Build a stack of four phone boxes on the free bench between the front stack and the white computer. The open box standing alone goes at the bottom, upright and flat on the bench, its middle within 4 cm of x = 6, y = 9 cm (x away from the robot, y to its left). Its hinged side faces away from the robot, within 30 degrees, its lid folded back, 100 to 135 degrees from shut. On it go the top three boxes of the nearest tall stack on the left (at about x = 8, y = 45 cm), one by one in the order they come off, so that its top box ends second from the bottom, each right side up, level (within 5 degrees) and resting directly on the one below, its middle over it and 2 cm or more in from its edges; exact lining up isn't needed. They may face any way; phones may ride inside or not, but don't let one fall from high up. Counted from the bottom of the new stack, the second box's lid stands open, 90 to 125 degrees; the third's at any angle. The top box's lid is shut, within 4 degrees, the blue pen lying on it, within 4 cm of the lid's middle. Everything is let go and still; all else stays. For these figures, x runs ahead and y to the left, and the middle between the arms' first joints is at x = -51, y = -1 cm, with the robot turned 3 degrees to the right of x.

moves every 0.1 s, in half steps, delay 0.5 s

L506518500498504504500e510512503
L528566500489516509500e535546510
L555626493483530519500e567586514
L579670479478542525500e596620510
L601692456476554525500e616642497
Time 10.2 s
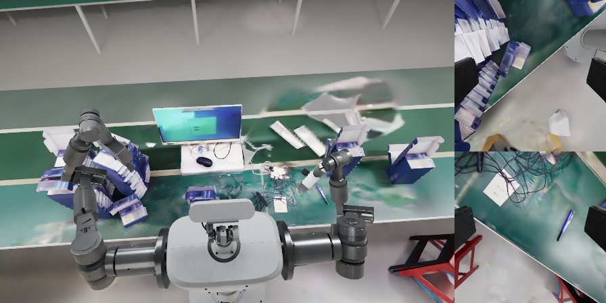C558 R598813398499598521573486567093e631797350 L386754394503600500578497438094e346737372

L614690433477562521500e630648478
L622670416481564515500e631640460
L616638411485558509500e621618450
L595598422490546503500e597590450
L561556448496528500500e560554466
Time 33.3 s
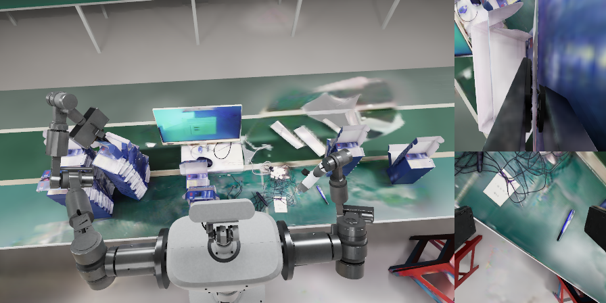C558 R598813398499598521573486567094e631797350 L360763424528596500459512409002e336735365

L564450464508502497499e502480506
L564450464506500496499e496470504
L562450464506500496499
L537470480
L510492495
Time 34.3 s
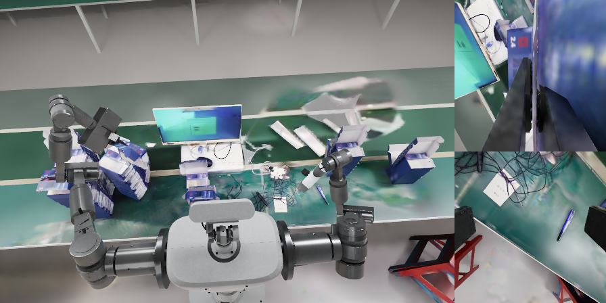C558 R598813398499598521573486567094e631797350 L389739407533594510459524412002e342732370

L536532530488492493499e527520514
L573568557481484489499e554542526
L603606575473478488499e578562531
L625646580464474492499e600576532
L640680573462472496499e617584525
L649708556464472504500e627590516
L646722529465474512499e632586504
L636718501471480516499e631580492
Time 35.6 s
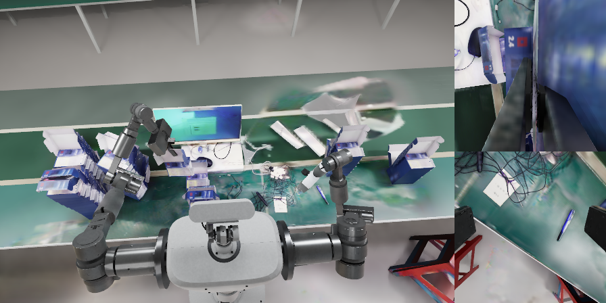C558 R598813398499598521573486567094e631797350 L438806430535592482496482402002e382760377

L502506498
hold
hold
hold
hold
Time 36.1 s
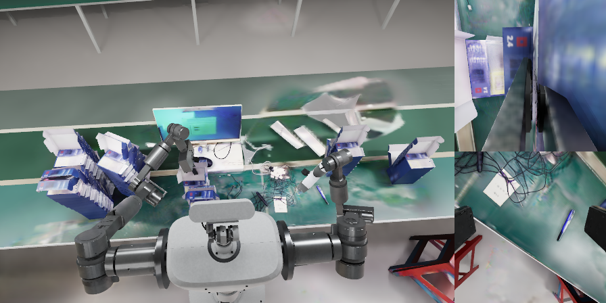C558 R598813398499598521573486567094e631797350 L454834424526593475503473404002e401770374

L502512502502498500499
L502522506504496500499
L502528504
L500522502502498500499
L499510514506498500499
L500504526510498501499e482496505
L500502530512500501499e480494505
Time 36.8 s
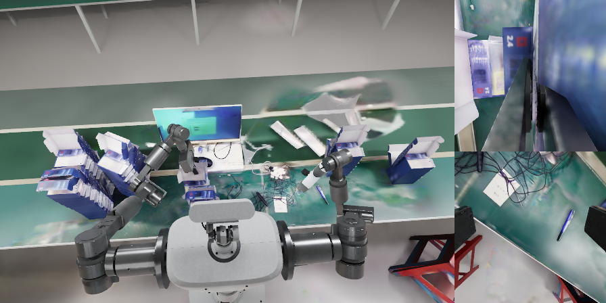C558 R598813398499598521573486567094e631797350 L454835424526594477504475403002e400771374

L497502522510500501499
L497506522510500501499
L498508526512500501499
L498508528514500501499
L499508522510500501499
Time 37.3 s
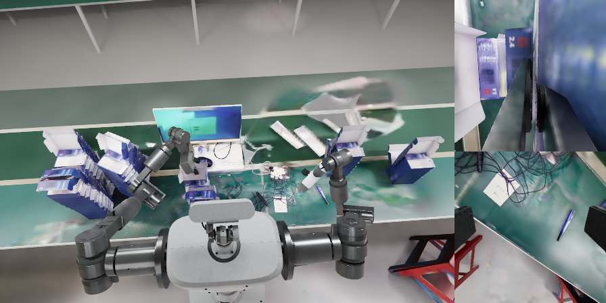C558 R598813398499598521573486567094e631797350 L454840428526595482506480402002e399772373

L499512520508500501499
L499514522510500501499e486500501
L499516522510500501499e484500501
L495514518508500501499
L499516516508500501499
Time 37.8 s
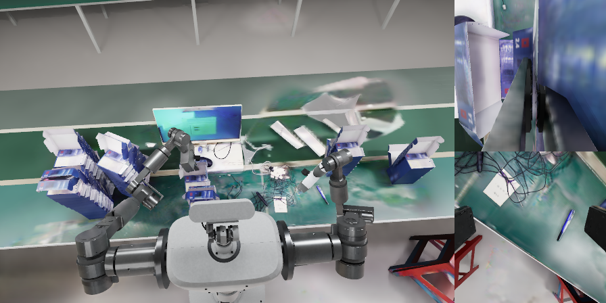C558 R598813398499598521573486567094e631797350 L454841435526596493506491401002e397773373

L499522518508500501499
L499524518508500501499
L499518514
L499518512504500500499
L497522514506502500499
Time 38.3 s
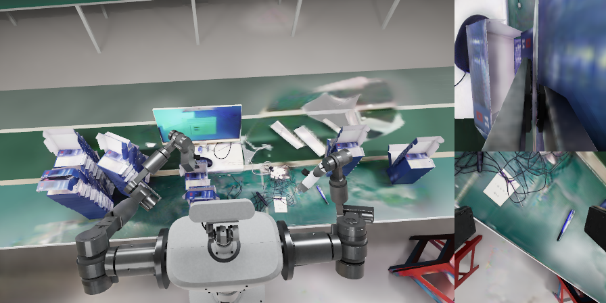C558 R598813398499598521573486567094e631797350 L454844440526597500506499400002e395773372

L499518512506502500499
L500510506
L500506504
L500504502500500500521e494492506
L500502500500500500521e492494505
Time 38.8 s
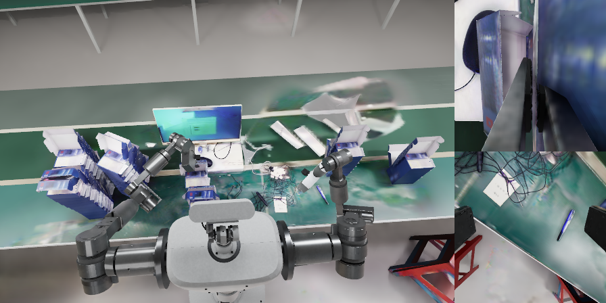C558 R598813398499598521573486567094e631797350 L453850445525597507506505400002e395775371

L498500502500500500509
hold
hold
hold
L499496512502500500507
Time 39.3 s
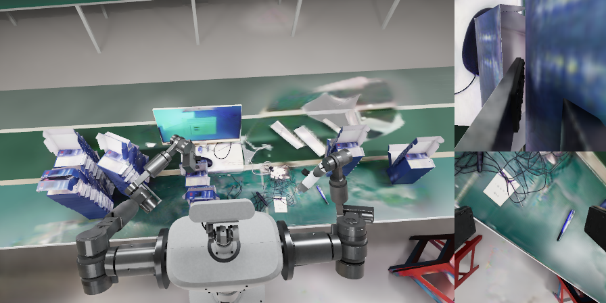C558 R598813398499598521573486567094e631797350 L453852445525597508505507400022e395775371

L500494524506500500507
L502490528508500501500
L501492522
L500492524504500500508
L500492526506500500508
L500492528508500501500
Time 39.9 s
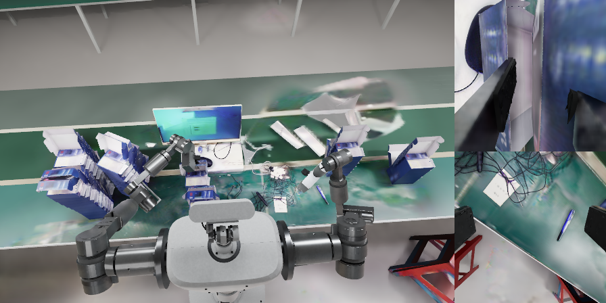C558 R598813398499598521573486567094e631797350 L453852447525596509506508400028e395774372

L500494524
L498476528502500498522
L494458538500500496522
L486438537494500494540e500430536
L482422533491500489536e501414540
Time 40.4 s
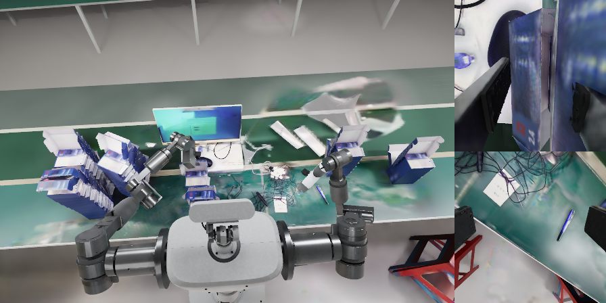C558 R598813398499598521573486567094e631797350 L453850453525596514505513401036e396771374

L489448521494500494517
L497484508
hold
hold
hold
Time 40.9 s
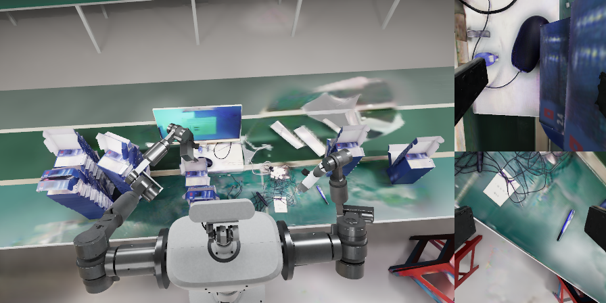C558 R598813398499598521573486567094e631797350 L451840462528595513505512401085e398761379

hold
L488492499e488502499
L458470495498504500500e466494502
L419440489494510502500e440482504
L383408483494514502500e416466505
L357380473494518502500e394458501
L338362456492522501500e382448494
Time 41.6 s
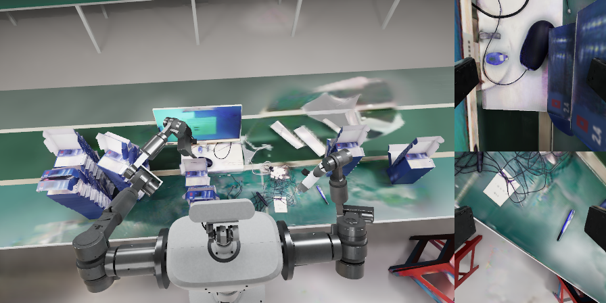C558 R598813398499598521573486567094e631797350 L450835464530595511506510401094e397754382

L332346437494526502500e377440486
L329342421496528502500e375440474
L335346409498530504500e384440467
L352360406500530504500e396444463
L373384412500526506500e414452462
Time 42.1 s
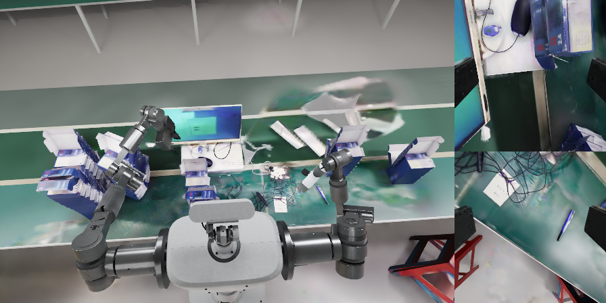C558 R598813398499598521573486567094e631797350 L419810456529596500490503401094e375746381

L402414428500518506500e436462470
L443450454500510504500e463478480
L477480483e485492491
L496496498
hold
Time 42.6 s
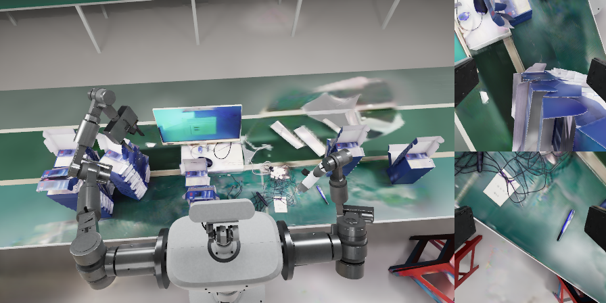C558 R598813398499598521573486567094e631797350 L382775435526596491465501406094e350734375

hold
hold
L494508508500500500485
L487514515500500498485
L485516517500500500494
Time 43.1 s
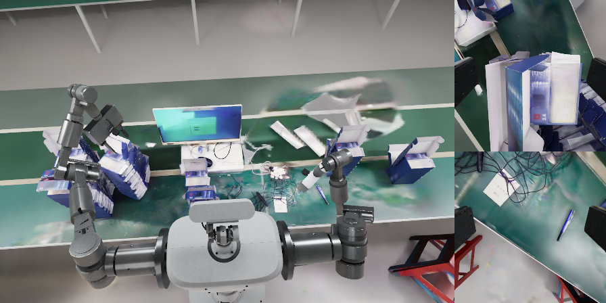C558 R598813398499598521573486567094e631797350 L372766427523597489459499409094e342729371

L487514515
L487514515500500500482e516508507
L487516517500500500483e517510509
L487518517500500500493
L487516515
L485518511500498500476
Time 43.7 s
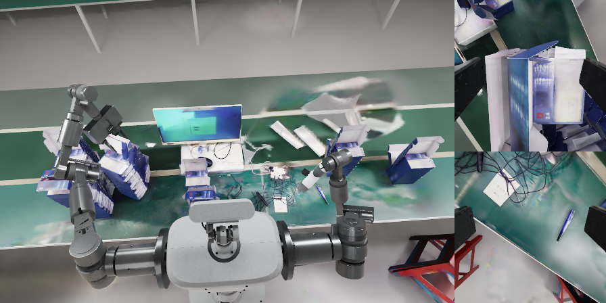C558 R598813398499598521573486567094e631797350 L369769430523597489458499409081e343728372

L485520509500498500476
L484522507500500500491
L486518505
L486518497500500500472e504522498
L486522493500500500472e500530496
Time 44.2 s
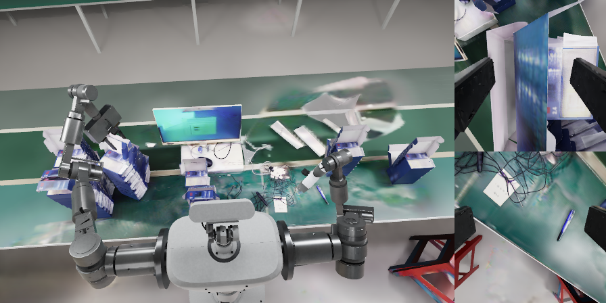C558 R598813398499598521573486567094e631797350 L366773434523597489459500409050e345729373

L487526491500500500489
L488522493
L492514495500500500493
L498508498500500500493
L500504500500500500488
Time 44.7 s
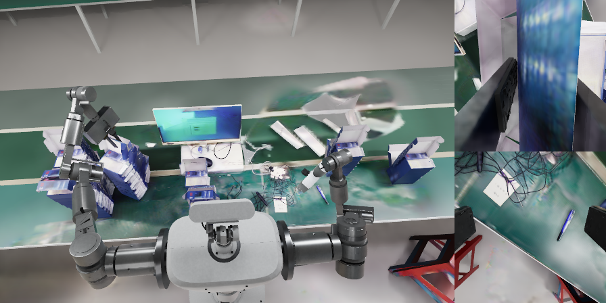C558 R598813398499598521573486567094e631797350 L362778434523597489459500409018e345731372

L500502500500500500491
hold
hold
hold
L499478484
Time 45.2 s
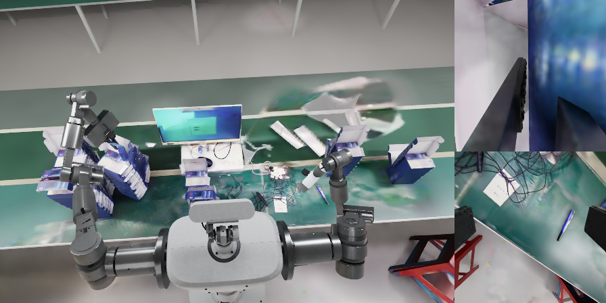C558 R598813398499598521573486567094e631797350 L360781433523597489458500409006e344735371

L498456466
L511446461500496500499
L527444460500494500499e504512500
L546446465500492500499e518516507
L562450468500488498499
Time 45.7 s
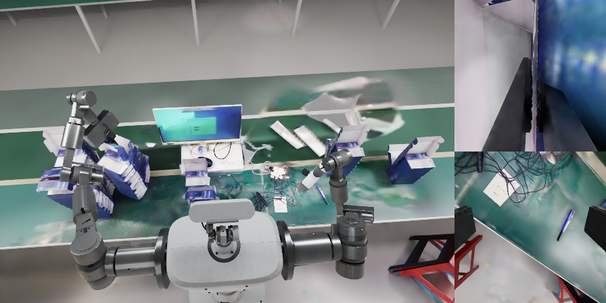C558 R598813398499598521573486567094e631797350 L360781432523597489458500409002e344735371

L566450468500488498499
L566450468500490500499
L566450470500490500499
L566450470500490500499e509480511
L566448468500490500499e501472508
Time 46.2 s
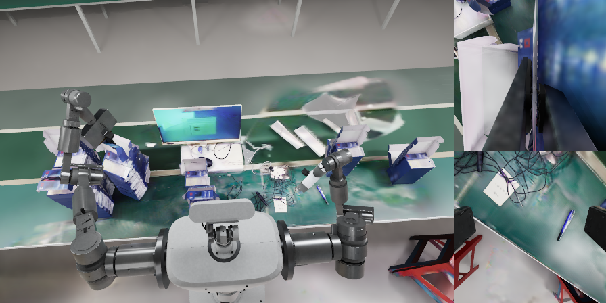C558 R598813398499598521573486567094e631797350 L367767423524597491464500407002e344737371

L564448468502490500499
L537470482
L510492497e496492500
Le490494497
hold
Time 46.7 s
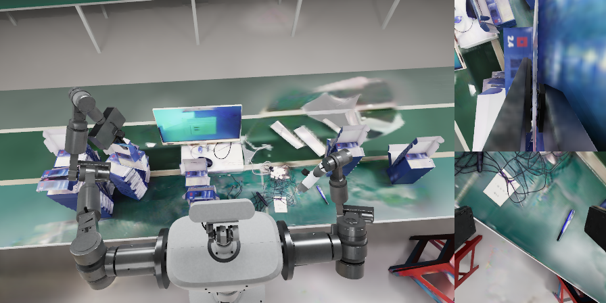C558 R598813398499598521573486567094e631797350 L386753414525597493477499403002e350736374

hold
hold
L517516509496496498499e510508505
L566564532486490495499e541536515
L627628554478482493499e581568523
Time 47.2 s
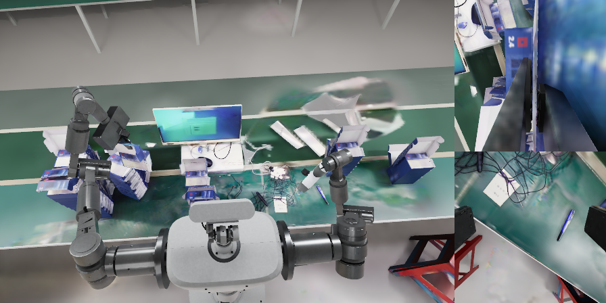C558 R598813398499598521573486567094e631797350 L391749412525597495478500402002e352735376

L671684559474478494499e611594521
L689722546472476500499e632606510
L691734520476478506499e640604497
L673718495483484509499e631592484
L638672481489490509499e605570481
L583606483496494506499e567540484
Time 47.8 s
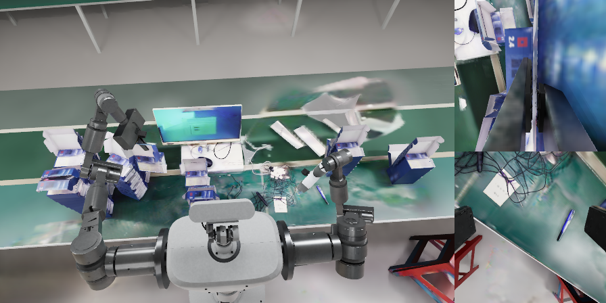C558 R598813398499598521573486567094e631797350 L414773422530594485490488401002e366745378

L533540492e526516494
L506508498
hold
hold
hold
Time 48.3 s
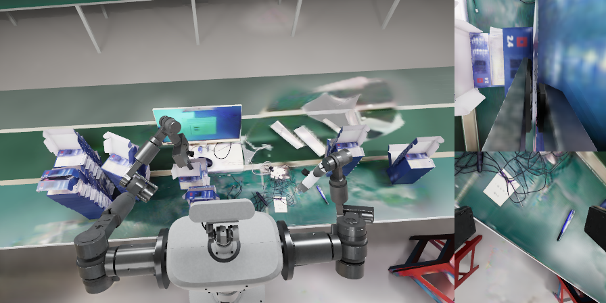C558 R598813398499598521573486567094e631797350 L451820423527593476505474404002e392765377

L500512502
L502524504
L504528504502502502499
L504522504
L503514514506502500499
L500508524510500501499
L498506528510500501499e488492503
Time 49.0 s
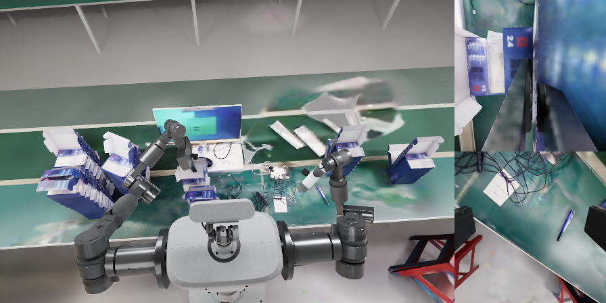C558 R598813398499598521573486567094e631797350 L454824423527593477506474404002e395767376

L499504522508500501499e488492505
L499506522510500501499
L498508526512500501499
L498508528514500501499
L498506524512500501499
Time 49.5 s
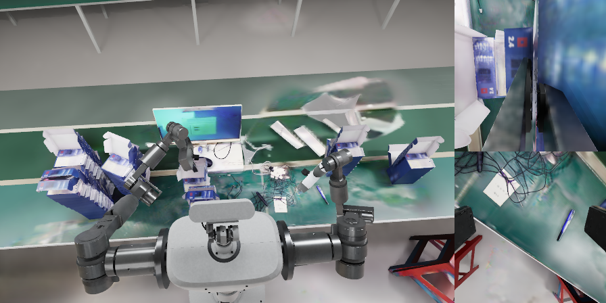C558 R598813398499598521573486567094e631797350 L454829427526595482505480402002e395768375

L499510522510500501499
L499516522510500501499
L498518524510500501499
L499514520508500501499
L499516516506500500499
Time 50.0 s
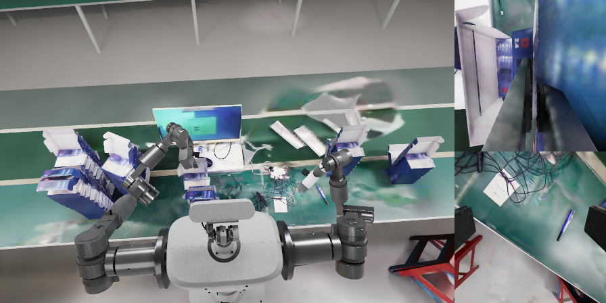C558 R598813398499598521573486567094e631797350 L454830433525596491505490401002e393768376

L499520518508500501499
L499522518508500501499
L499520514506500500499
L499520514506500500499e492502499
L499522516506500500499e492504497
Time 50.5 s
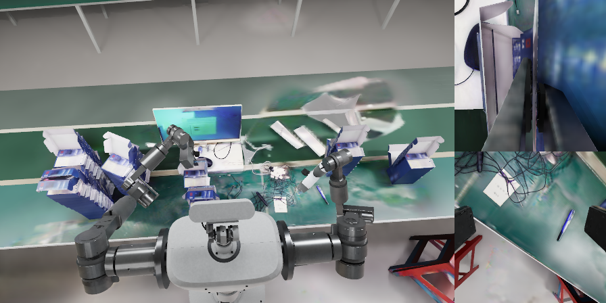C558 R598813398499598521573486567094e631797350 L454834439525597499505498400002e393770374

L497520514506500500499
L499512508
L500508504
L500504502500502500521
L500502500500502500521
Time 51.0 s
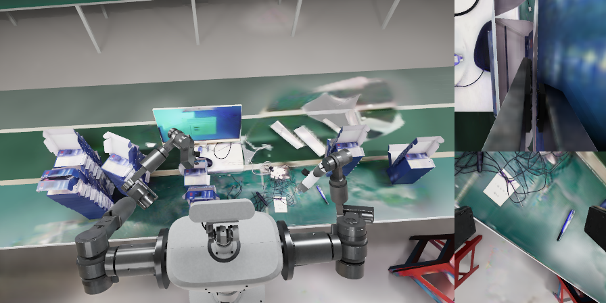C558 R598813398499598521573486567094e631797350 L453839443525597506505505400002e392771374

L500500500500500500509
hold
hold
hold
L501496510502500500508
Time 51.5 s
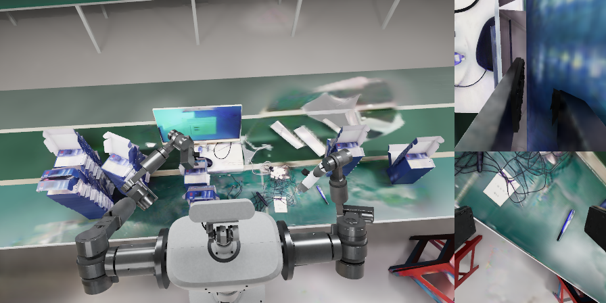C558 R598813398499598521573486567094e631797350 L453842445524597507505506400018e392772373

L503490522506500500508
L502488526508500501500
L501492518
L501492518506500500508
L500490524508500501508
L500488528508500501500
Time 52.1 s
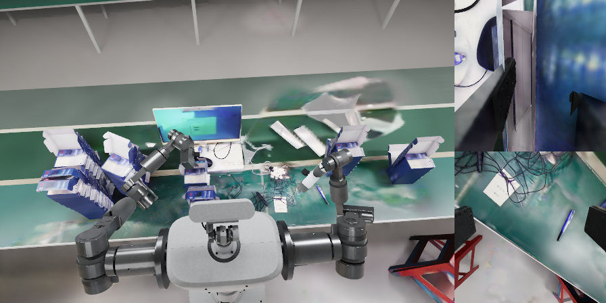C558 R598813398499598521573486567094e631797350 L453841447524597509505508400030e392771373

L501492520
L497474520500500496525
L490454527498502494525
L486436531494502494539
L484430529491500491532
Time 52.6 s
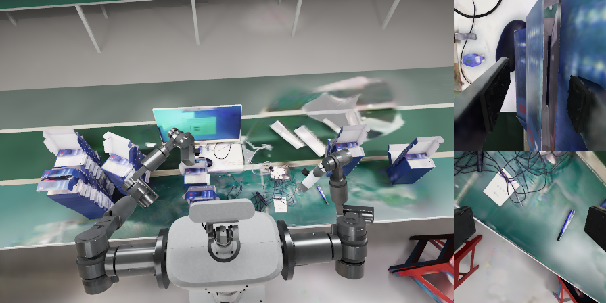C558 R598813398499598521573486567094e631797350 L453839452524596514505513401037e393769375

L493454518494500494514
L498486506
hold
hold
hold
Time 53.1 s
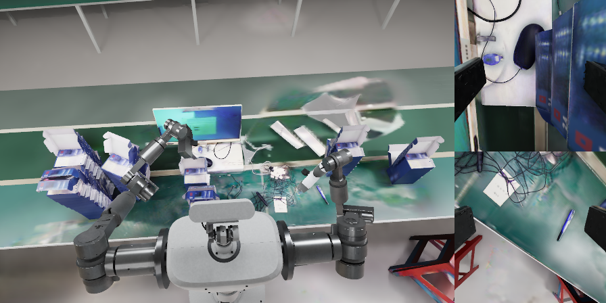C558 R598813398499598521573486567094e631797350 L451829459528595513504512401087e393762379

L478490499498502502500e486494501
L418460491496510504500e444478504
L347418476496520506500e390458503
L296382455494528506500e350438494
L274356427492536505500e335420479
L278342406492538505500e338412466
L302350393494538504500e353414453
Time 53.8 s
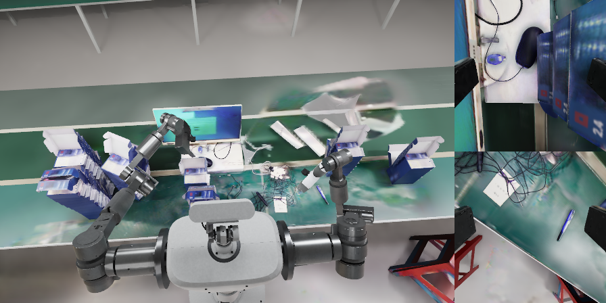C558 R598813398499598521573486567094e631797350 L447823459530595509502509400094e390755381

L346378400496532504500e385430451
L404426434498520502500e430458465
L464472474500508500500e473484484
L494494496
hold
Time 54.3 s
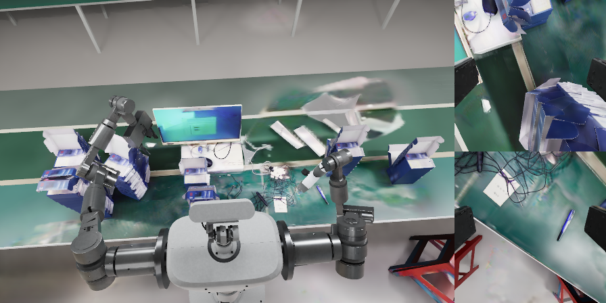C558 R598813398499598521573486567094e631797350 L395789441525597494470502405094e355739377

hold
hold
L492508505500498500488
L485514513500498500488
L483516517498500500495
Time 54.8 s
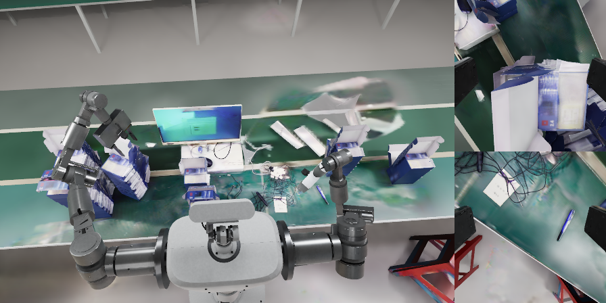C558 R598813398499598521573486567094e631797350 L378776429523597490459500409094e340730370

L485514515e517510509
L487514515500500502486e517516509
L485516515500500500486
L483516515500500500495
L485514513
L485514515500498500486
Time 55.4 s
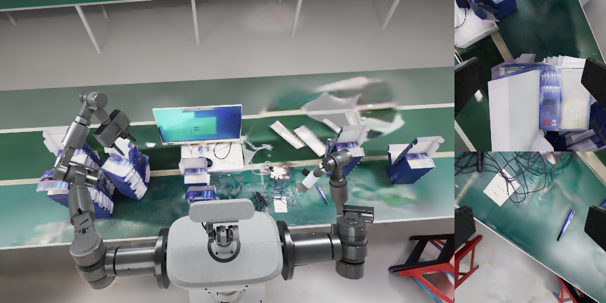C558 R598813398499598521573486567094e631797350 L375779432524597489459499409084e341730371

L483516515500498500486e517508509
L483516515500500500494e519508509
L487514513
L486514503500500500477
L482516495500500500477
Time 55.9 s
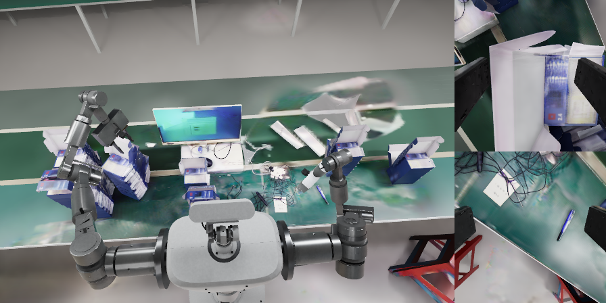C558 R598813398499598521573486567094e631797350 L371783436523597488459499409064e345731373

L479518491500500500491
L482516493
L485514489500500500476e497524492
L485514485500500500477e495528490
L483518483500500500491
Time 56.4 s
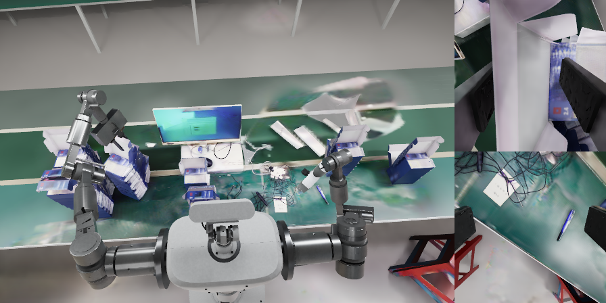C558 R598813398499598521573486567094e631797350 L367786438523597489459499409042e347732374

L485516485
L491512491500500500493
L496508496500500500493
L500504498500500500488
L500500500500500500491
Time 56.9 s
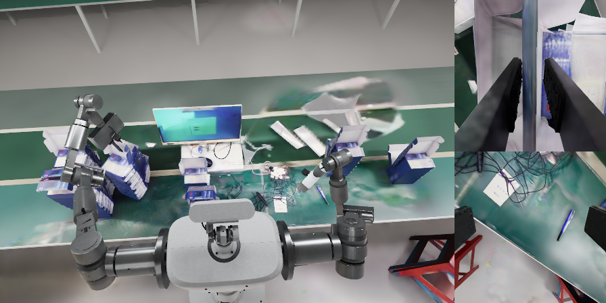C558 R598813398499598521573486567094e631797350 L363790436523597490459500409017e344737371

hold
hold
hold
L499478482
L498456466
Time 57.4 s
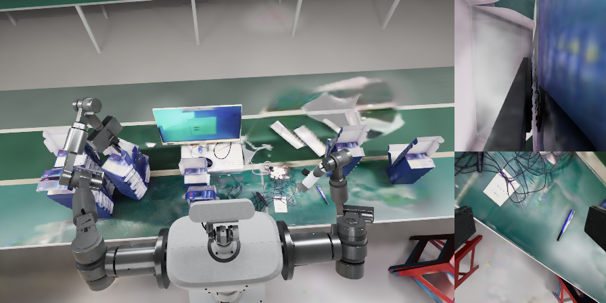C558 R598813398499598521573486567094e631797350 L361792434523597489459499409002e342739369

L513446461
L526444462e500510496
L546448465e514512505
L562450468
L566450468
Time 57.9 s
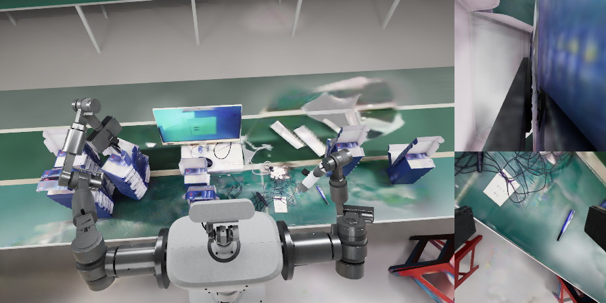C558 R598813398499598521573486567094e631797350 L361790431523597489459500409002e341740368

L566450468
L566450468
L566448468
L566448468
L568448470
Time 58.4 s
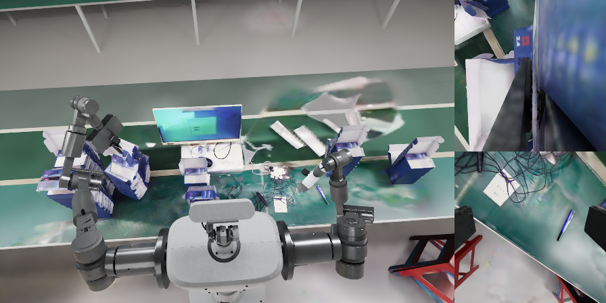C558 R598813398499598521573486567094e631797350 L372775422523597489460499408002e341741368

L539470482
L510492497e496488502
Le490490497
hold
hold
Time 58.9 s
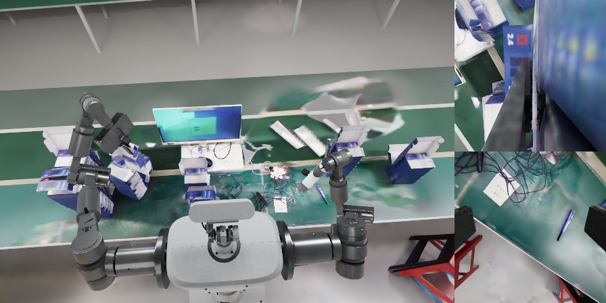C558 R598813398499598521573486567094e631797350 L389762413523597489460499408002e348740373

hold
L527522512494494500499e518510507
L598578538484476497499e567542522
L679646557474458496499e622578532
L729696551468452502499e663596526
